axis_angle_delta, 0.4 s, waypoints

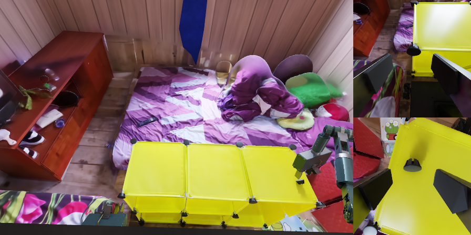R 465 -648 66, -25 -9 -96, -31 95 0, 60. L 292 265 57, 75 1 -66, 2 -100 0, 59. Base. Camera 108 -1 887, 66 0 -75, 2 -100 2

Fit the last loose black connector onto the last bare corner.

right position: -1.3 -0.5 -4.6; rotation: -0.05 0.11 -0.99 0.3; gripper: 6.1
left rotation: 0.22 -0.60 0.77 0.1; gripper: 5.9
base: 0.0 0.0 0.0
